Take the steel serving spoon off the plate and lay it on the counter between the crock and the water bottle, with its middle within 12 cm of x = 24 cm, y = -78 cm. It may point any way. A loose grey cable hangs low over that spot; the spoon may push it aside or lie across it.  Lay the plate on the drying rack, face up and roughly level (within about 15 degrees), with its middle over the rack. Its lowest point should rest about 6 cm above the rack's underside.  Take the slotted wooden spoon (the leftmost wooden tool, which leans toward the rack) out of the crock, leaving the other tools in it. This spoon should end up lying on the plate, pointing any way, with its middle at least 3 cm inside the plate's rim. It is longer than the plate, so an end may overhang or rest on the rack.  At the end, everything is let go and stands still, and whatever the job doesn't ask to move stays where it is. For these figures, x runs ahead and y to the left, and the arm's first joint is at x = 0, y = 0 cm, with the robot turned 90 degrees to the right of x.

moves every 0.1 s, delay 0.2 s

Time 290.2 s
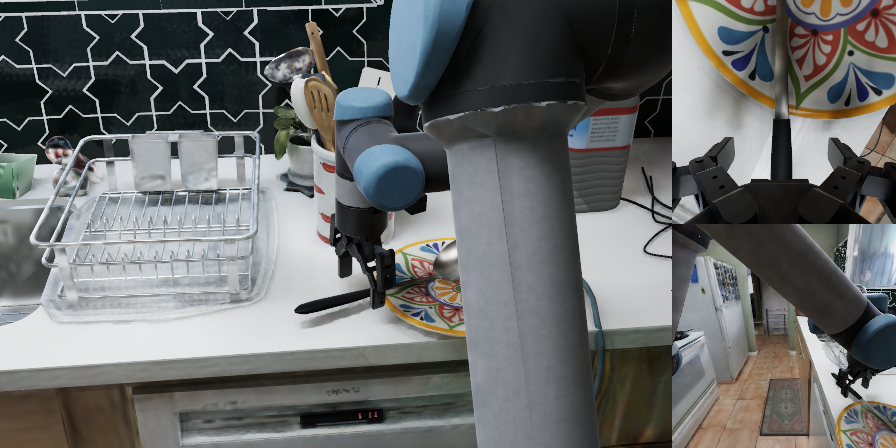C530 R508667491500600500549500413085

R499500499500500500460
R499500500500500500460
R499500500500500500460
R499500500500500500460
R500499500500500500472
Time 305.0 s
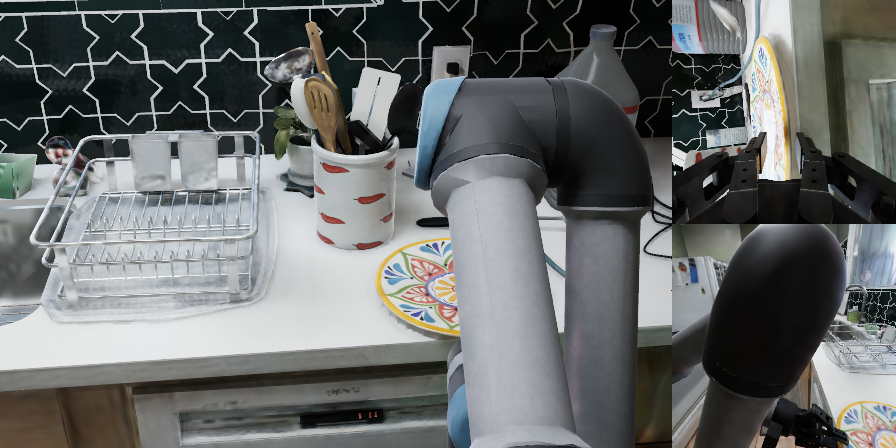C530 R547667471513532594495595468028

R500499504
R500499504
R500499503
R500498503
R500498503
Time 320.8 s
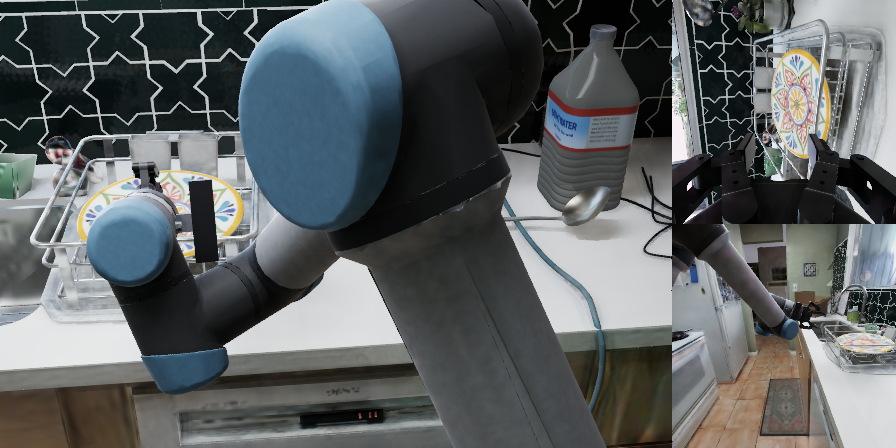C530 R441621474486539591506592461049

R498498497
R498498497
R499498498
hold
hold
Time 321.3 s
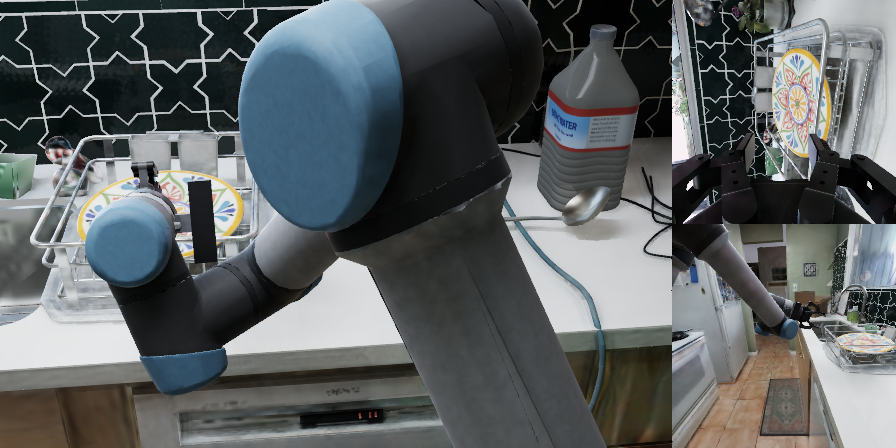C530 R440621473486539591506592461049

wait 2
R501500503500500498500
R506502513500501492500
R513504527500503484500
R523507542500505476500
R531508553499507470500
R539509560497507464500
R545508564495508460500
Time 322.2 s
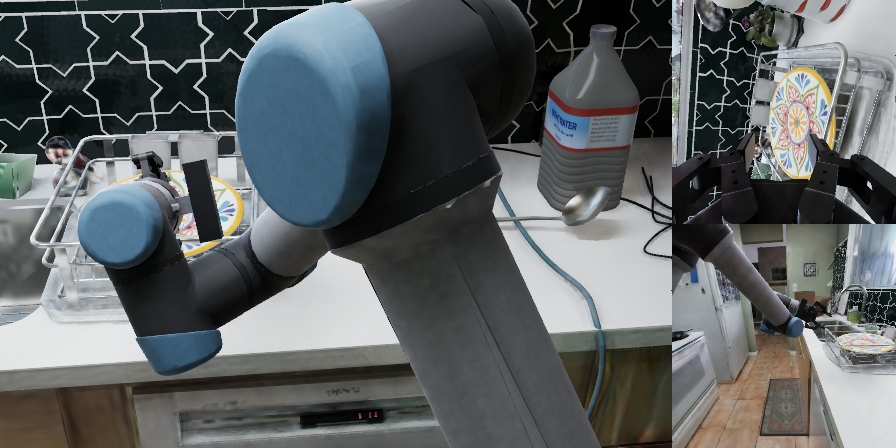C530 R446622485500541591528587460049

R551507566492507457500
R555504565489507457500
R558502561486507457500
R557500555485507459500
R555499549484507462500
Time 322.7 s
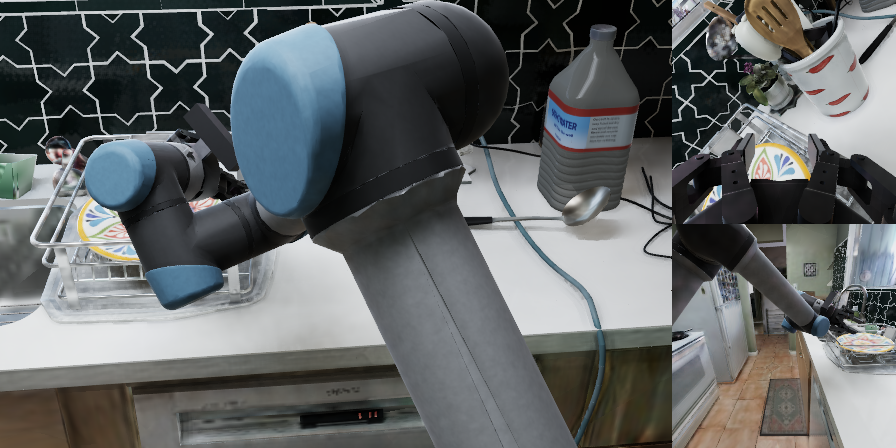C530 R464623509533541585567553448049

R550498542484506467500
R544498535486506473500
R535499526488504480500
R524501517492503488500
R514502509496502494500
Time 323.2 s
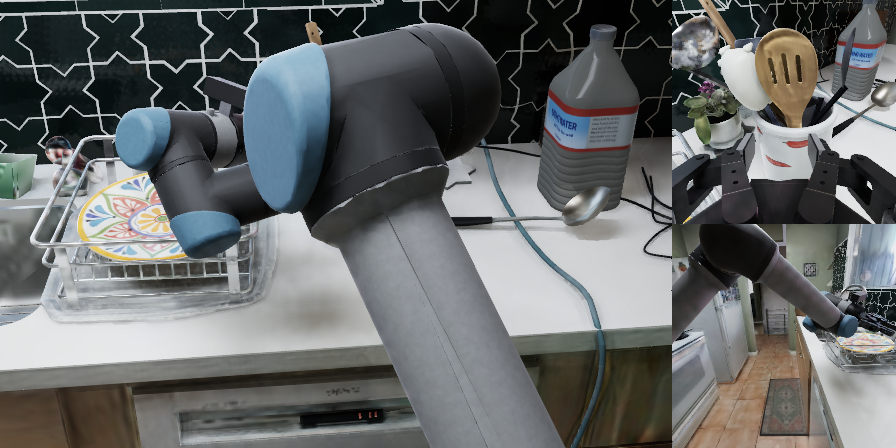C530 R486621529562533571576497436049

R508503505
R506504504
R506504504
R506504504
R504503502
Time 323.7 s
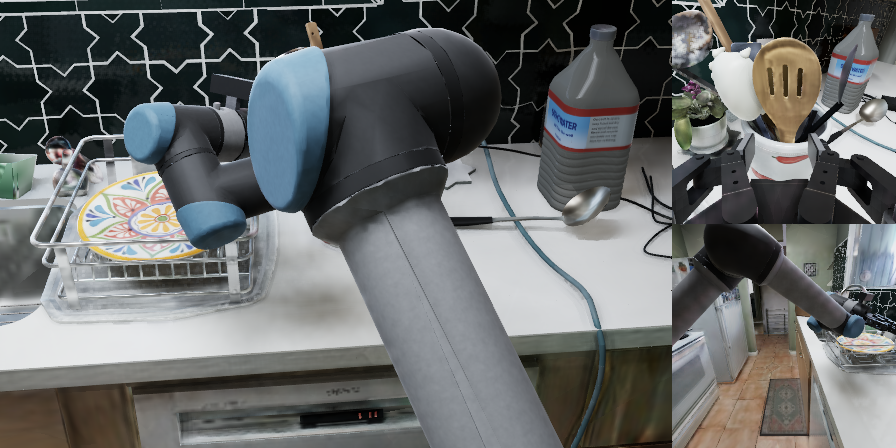C530 R488621530564533570575491435049

R502502501
hold
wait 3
R507502506
R520507517499500500500
R525509521498500499500
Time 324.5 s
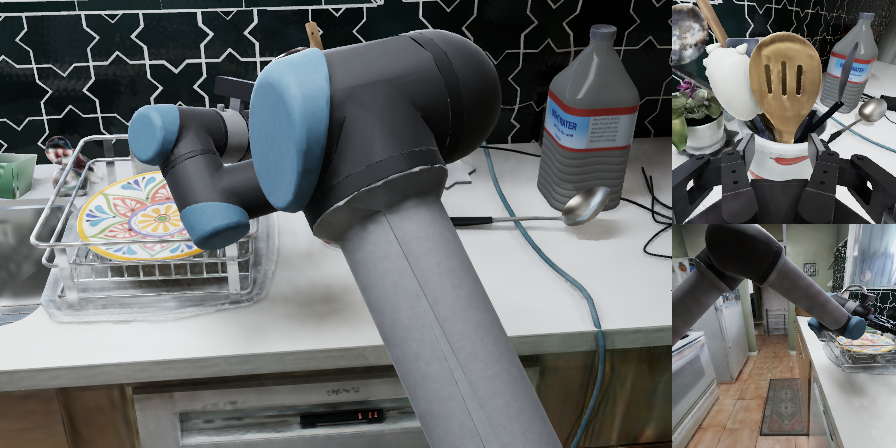C530 R490622531564533569575491434049

R517507514
R505502504
hold
hold
hold
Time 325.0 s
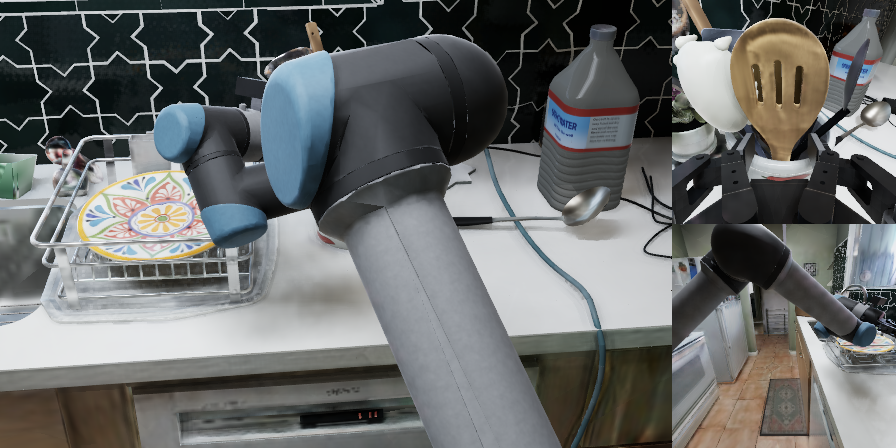C530 R496624536565533569575489434049

R499500500500499500460
R500500500500499500460
R500500500500500500460
R500501500500500500466
R500501500500500500466
R500501500500500500466
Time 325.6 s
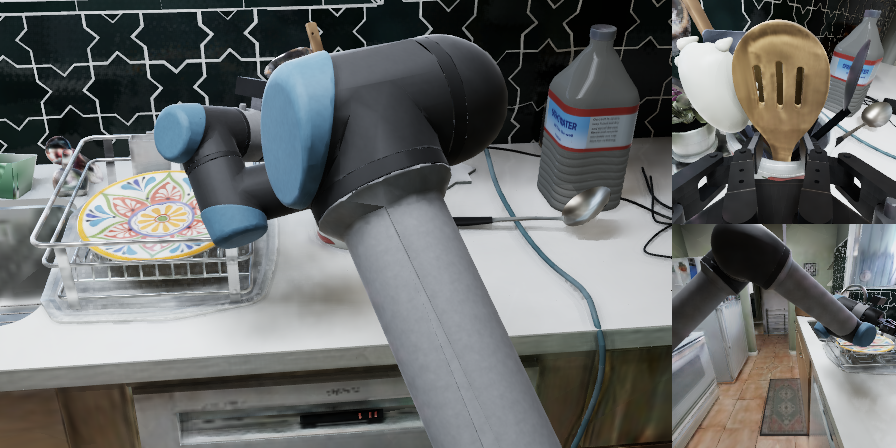C530 R496624536565533569575489435034

R500501499
hold
hold
hold
R497489500
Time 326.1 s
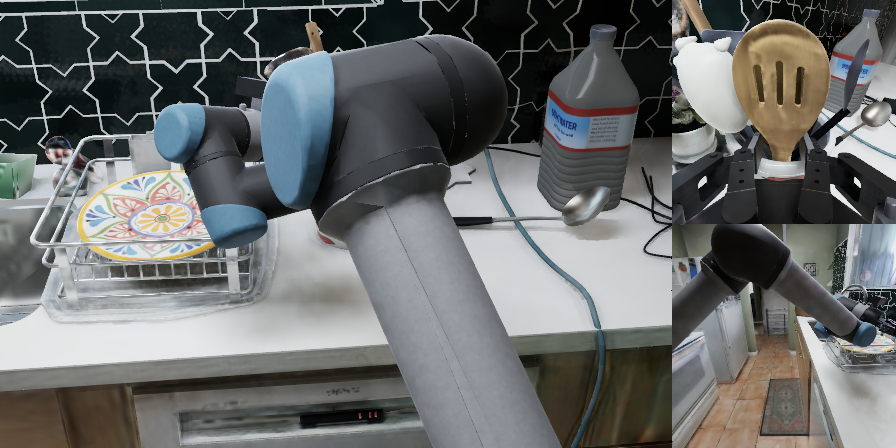C530 R497624536565533569575490434034

R495478499
R491459499
R488447497
R484436497
R483433496
R482431496
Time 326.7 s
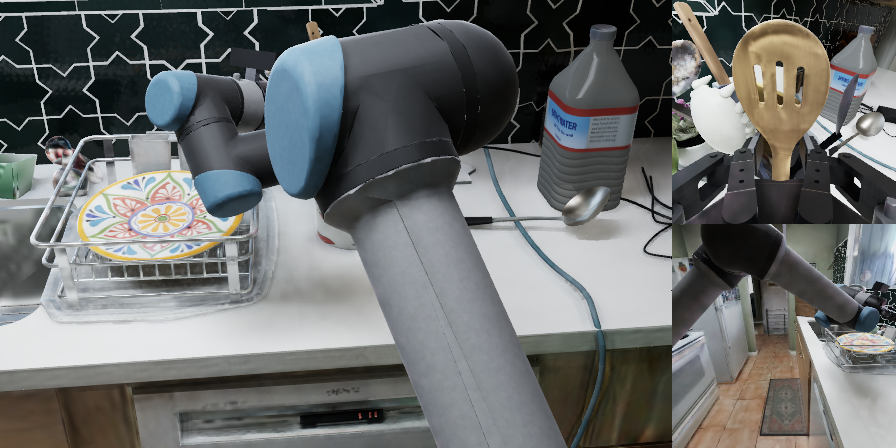C530 R494608537565534568574488434034

R482430495
R482430495
R482430495
R487449488501503508490
R493467481501507515490
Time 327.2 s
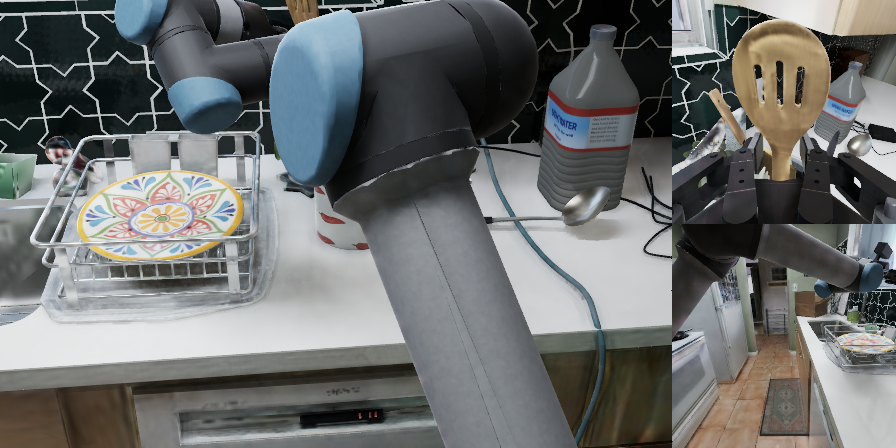C530 R489580536565534568574488434034

R497481476502510520490
R497480477502510519490
R497481477502510519490
R497480477502510519490
R498481478502510520490
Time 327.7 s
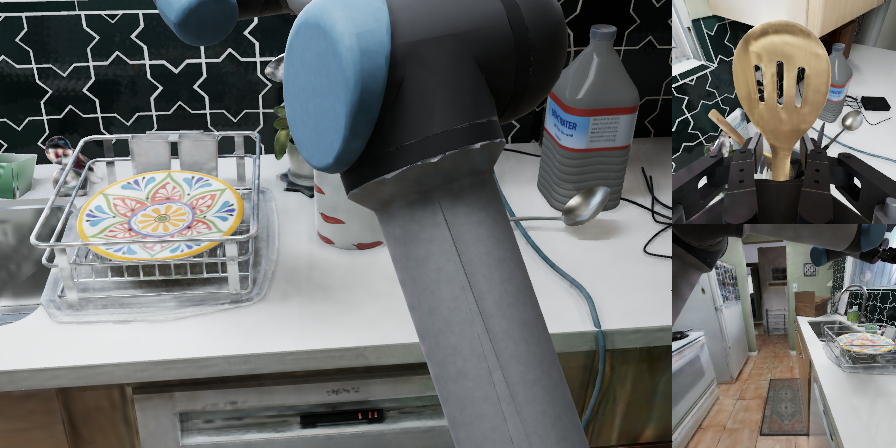C530 R488571528564550559565506424034

R500481479502511520490
R501481479501511520490
R502481479501511519490
R502485486501507512490
R502490494501503505490
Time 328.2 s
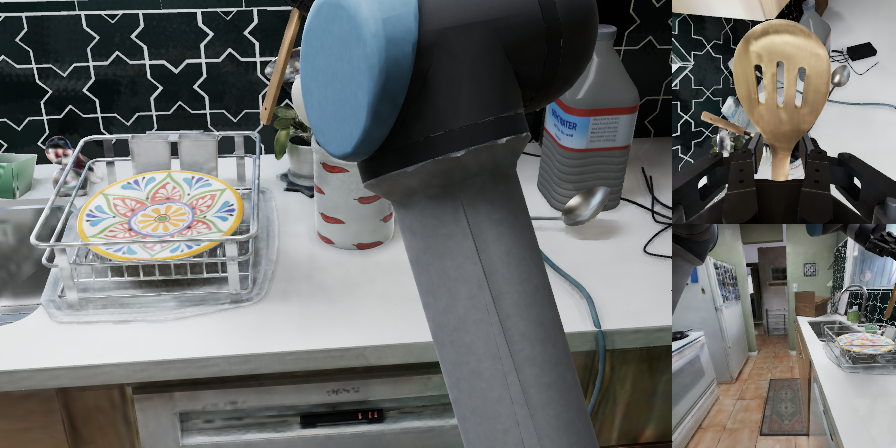C530 R487565519555568549546524415034

R501493499
R500494499
R500495499
R500495499
R500496499
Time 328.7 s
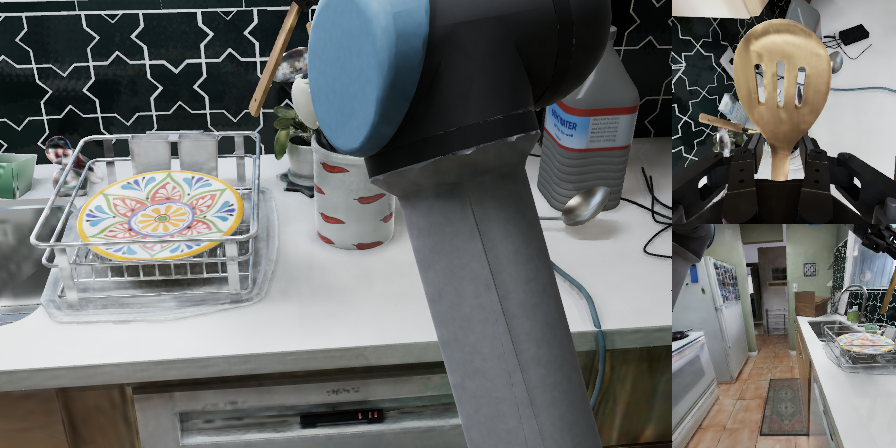C530 R488564517553570548543526414034

R500497500
hold
hold
hold
hold
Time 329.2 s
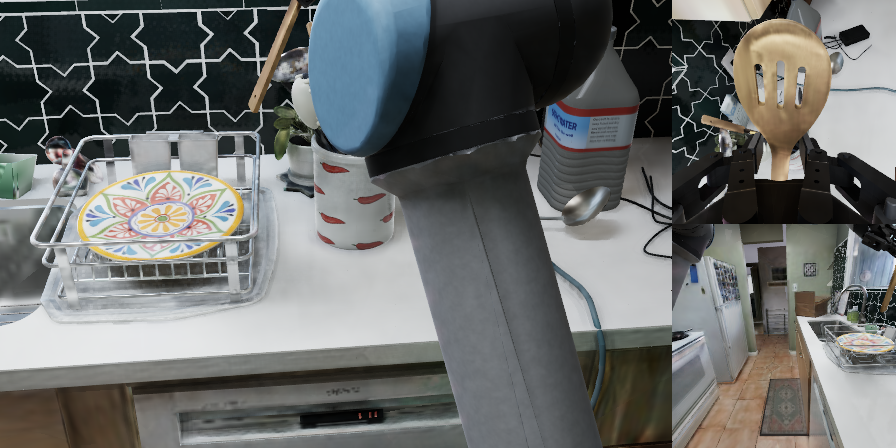C530 R488563517553570548543527414034

R498504501501501502490
R493515504502503506490
R484531508504506513490
R475548513506508519490
R468563516507511525490
R462575518507514529490
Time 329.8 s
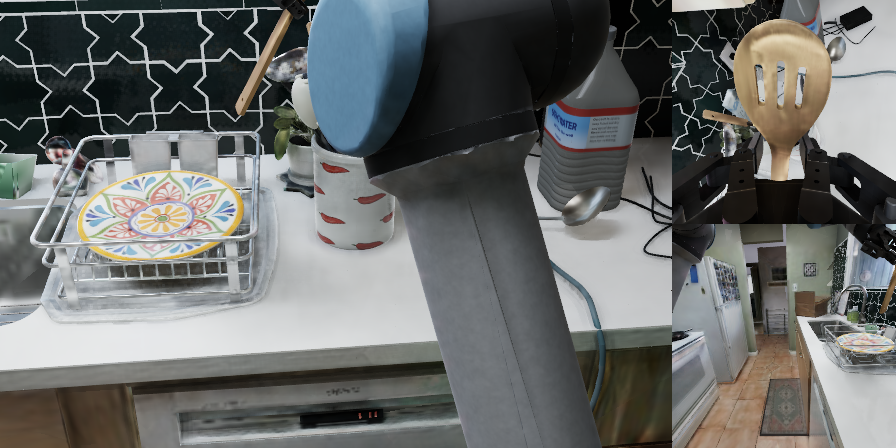C530 R484569519548573549536534413034

R458582517506516533490
R454585515506517535490
R453585512504518537490
R453583508502518538490
R455578503500517538490
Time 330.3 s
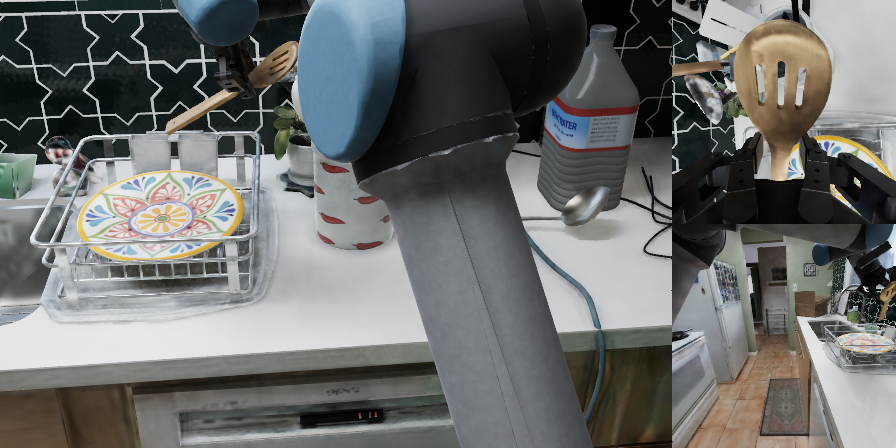C530 R463604526516585550488552416034

R458572497498516536490
R462564493496515534490
R467556490495513530490
R473546489494511526490
R479538489494508521490
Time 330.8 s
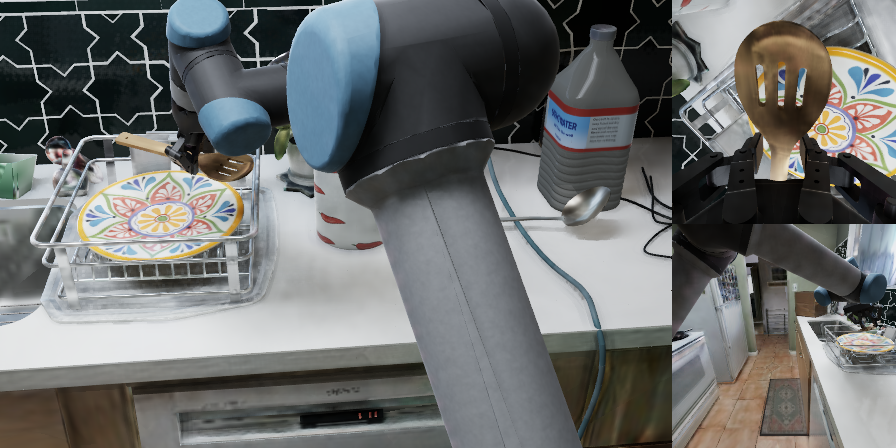C530 R443633525479584549443530424034

R486529490495506516490
R492520493497504510490
R498512497498502504490
R501509500
R502508500
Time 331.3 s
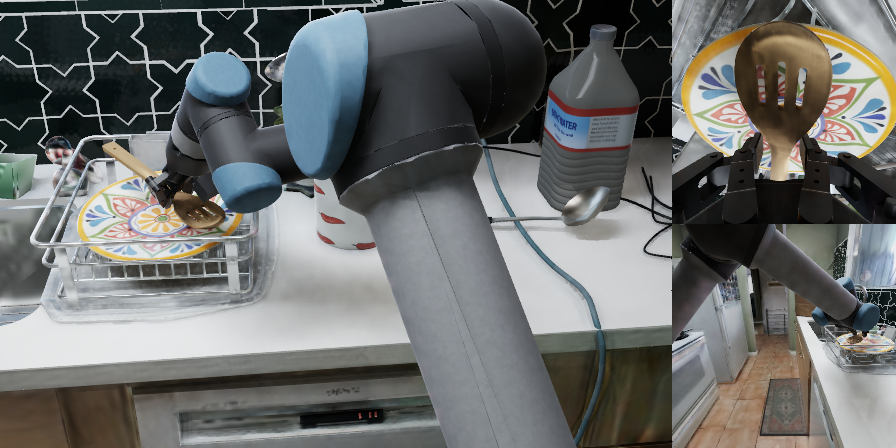C530 R436642521464580547431511428034

R501507500
R501506500
R501506500
R501504500
R501503500
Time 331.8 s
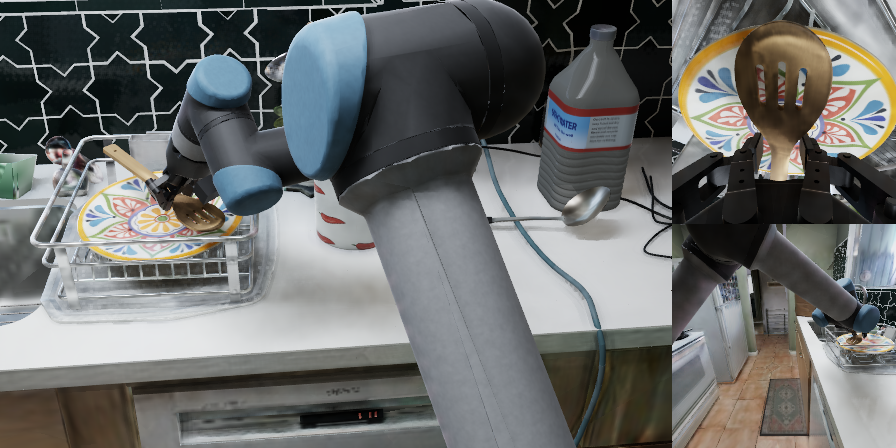C530 R436643521464581547432511428034

R501502500
hold
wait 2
R500508501499500500490
R500523502497499501490
R499529503496499501490
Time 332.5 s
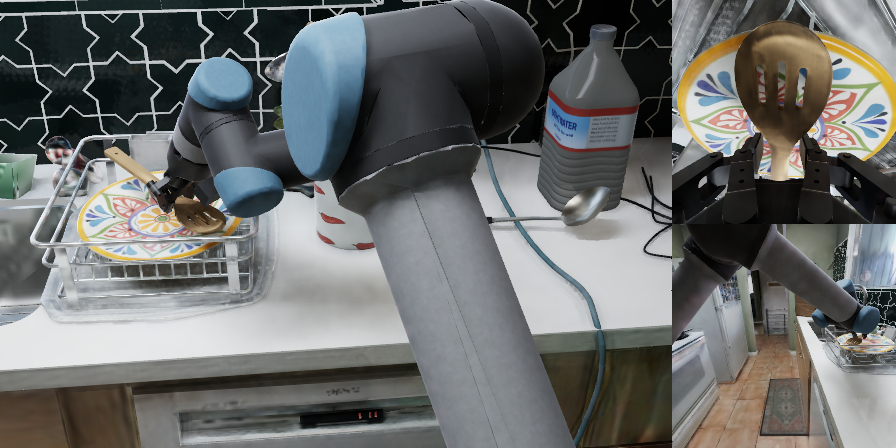C530 R437644521464581546432511428034

R499518503
R499504502
hold
hold
hold
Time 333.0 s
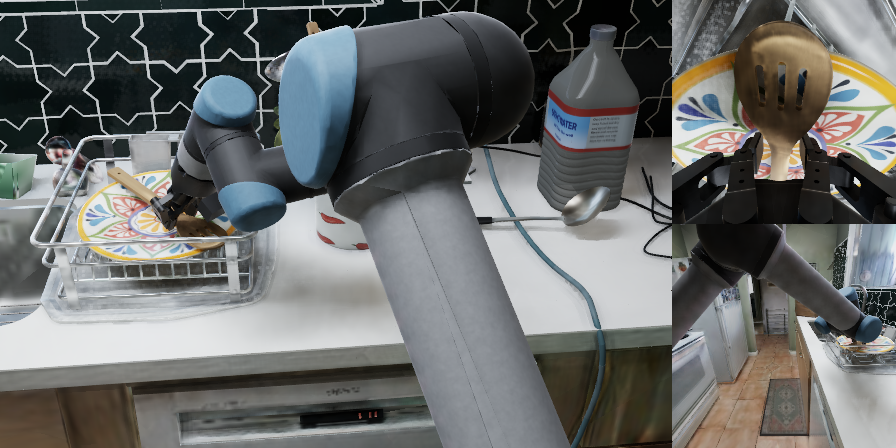C530 R437652522463582543432508427034

R500499500500500500519
R500499500500500500519
R500499500500500500519
R500499500500500500512
hold
hold
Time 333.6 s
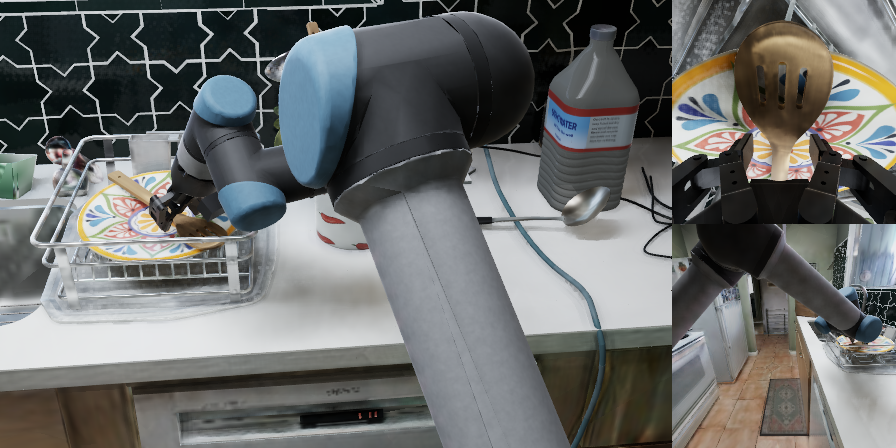C530 R437652522463582543432508427052

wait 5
R504477496
R507455492
R514441485501500500508
R517444480501500500508
R521446475500500500515
R521446474500500500508
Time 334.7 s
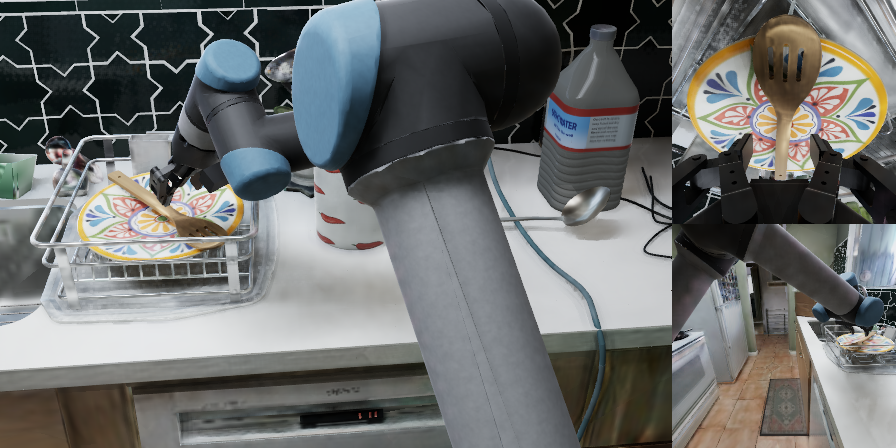C530 R441634518463582544432508427060

R514467483500500500507
R506487492
hold
R500502499
hold
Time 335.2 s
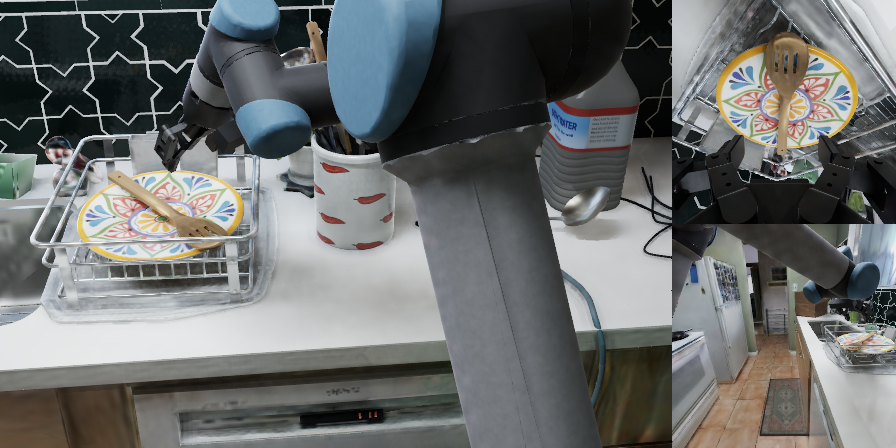C530 R446620511463582544432508427068

hold
hold
hold
hold
hold
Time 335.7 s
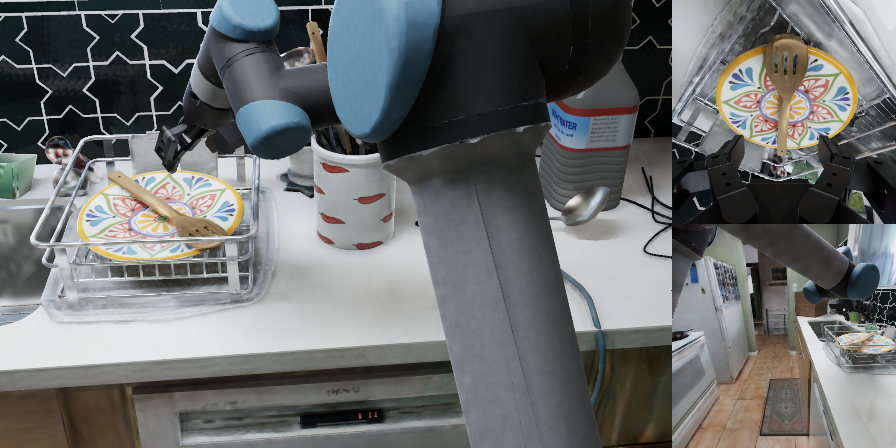C530 R446621511463582544432508427068

hold
hold
hold
hold
hold
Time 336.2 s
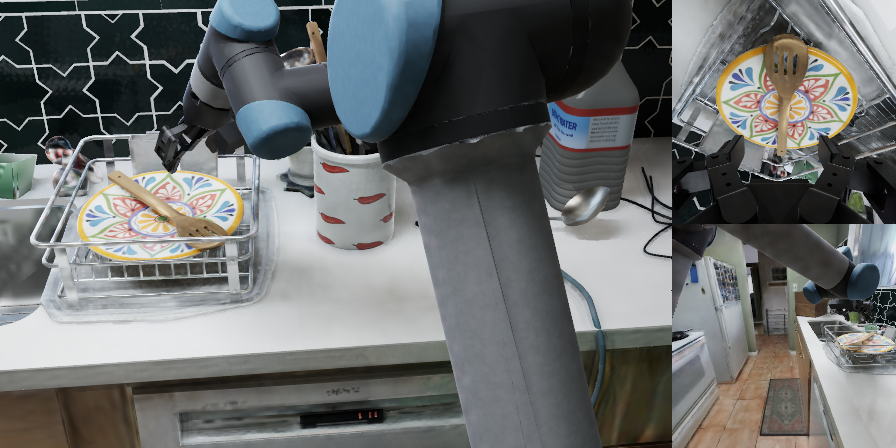C530 R446621511463582544432508427068

done
